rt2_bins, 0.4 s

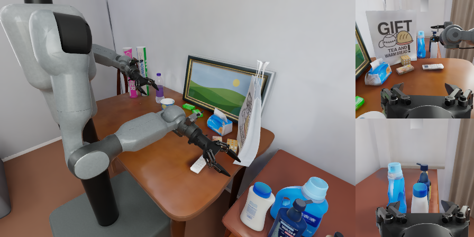R 348 -562 134, 16 -93 -34, -98 -18 0, 88. L 412 44 218, 8 -92 -38, -100 -9 -1, 88. Camera -108 -781 614, 56 65 -51, 76 -65 0

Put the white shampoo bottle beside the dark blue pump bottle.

1 128 128 128 128 128 128 0 128 128 128 128 128 128 1
